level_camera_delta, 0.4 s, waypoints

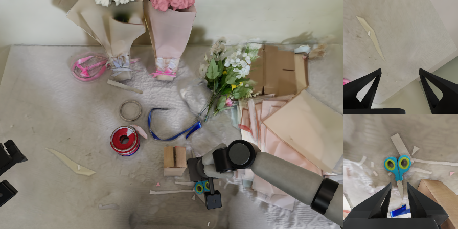R 117 732 81, -3 100 -1, -99 -3 -15, 38. L -427 627 73, -1 100 0, -72 -1 -69, 88. Camera 764, 3 93 36, 100 -3 0

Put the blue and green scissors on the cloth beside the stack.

R499517499500501500501 L500500500500500500501
